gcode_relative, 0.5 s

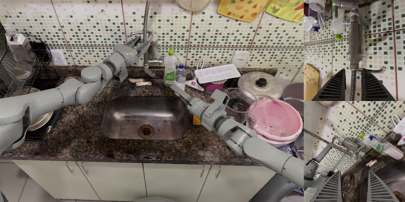R 642 -96 261, 79 56 -24, 12 -53 -84, 68. L 845 56 361, 87 -48 -16, 48 88 0, 43. Camera -15 -29 1030, 62 4 -79, 3 -100 -3

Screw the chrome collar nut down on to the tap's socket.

T1 G91 G1 X0.0 Y0.0 Z0.0 A0.0 B0.0 C0.0 S69.5
T2 G91 G1 X-16.6 Y3.0 Z-43.1 A2.3 B6.8 C11.0 S44.3
